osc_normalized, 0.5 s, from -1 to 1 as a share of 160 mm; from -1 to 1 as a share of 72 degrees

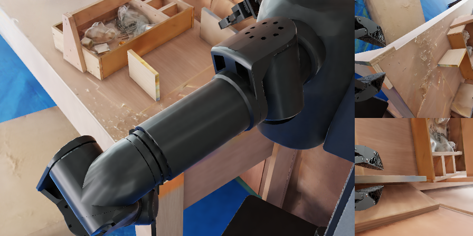R 434 -514 125, 61 -24 -76, -38 -92 -2, 33. L 312 154 92, 42 -64 -65, -84 -55 0, 55. Camera -168 754 1037, 38 -60 -70, -84 -54 0

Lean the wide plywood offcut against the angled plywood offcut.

[-0.024, 0.021, 0.221, -0.021, -0.037, 0.008, 0.27, 0.000, 0.000, 0.000, 0.000, 0.000, 0.000, -0.20]
